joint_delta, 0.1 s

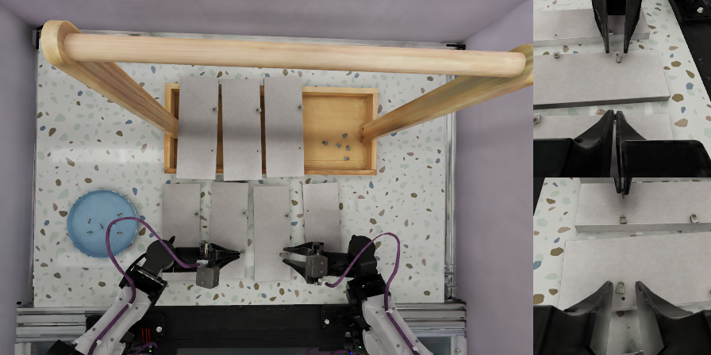R joints 10 82 9 31 -70 -39, 181 -116 47, 8 97 -22, 100 -8 0, 23. L joints -32 95 22 50 60 20, 191 18 69, -7 -98 -19, -100 7 2, 5. Camera 378 -20 900, 1 -6 -100, -2 -100 5

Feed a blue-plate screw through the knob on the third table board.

R506498478540518533501 L500500500500500500495
